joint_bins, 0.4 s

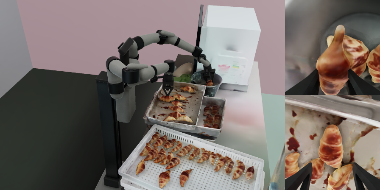R joints -100 48 -79 -122 0 -36 -76, 309 0 314, 1 0 -100, -20 98 0, 59. L joints -82 55 -90 -62 20 -10 -51, 554 375 202, 28 -15 -95, -96 -2 -27, 36. Torso joints 707. Base. Camera 565 -1492 1318, -22 79 -56, 96 27 0

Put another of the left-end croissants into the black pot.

131 130 124 125 121 132 134 171 132 125 129 131 127 128 130 99 128 128 128 128
